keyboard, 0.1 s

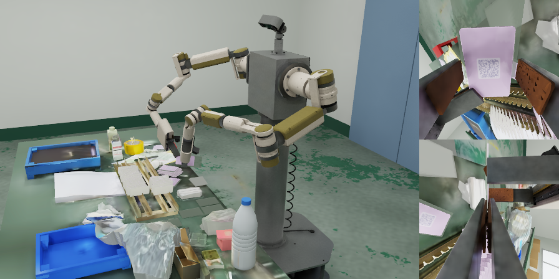R -155 731 1793, 47 55 -69, 13 -81 -57, 1. L -114 741 1765, -12 81 57, -8 57 -82, 62. Camera 880, 0 34 94, 100 0 0

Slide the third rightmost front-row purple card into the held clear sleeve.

R> r1 z13 L> x10
